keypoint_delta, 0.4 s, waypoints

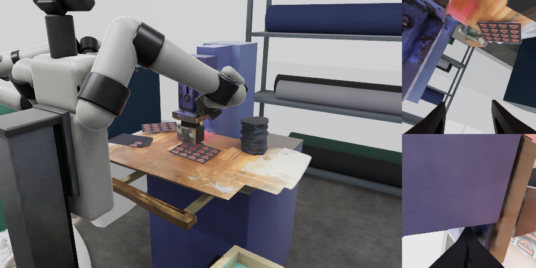R -14 358 1260, -59 50 64, 55 83 -14, 0. L -262 197 1221, 41 61 68, -89 41 18, 45. Camera 534, 0 34 94, 100 0 0

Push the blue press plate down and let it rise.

R499506498501504498502503498 L551541519512496497492505499
